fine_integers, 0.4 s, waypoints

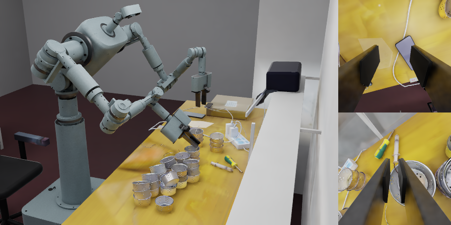R 551 -55 114, 74 12 -67, -26 -86 -44, 12. L 455 373 172, 0 -1 -100, -34 -94 1, 50. Camera 1002 -1675 887, -32 88 -34, 94 34 0
55148,-5512,11419,-25372,6087,-10773,1189,45473,37344,17175,30878,-5448,30,4986

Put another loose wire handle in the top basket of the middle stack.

53673,-5454,13222,-25367,6079,-10759,5026,45475,37315,17160,30876,-5452,34,5016
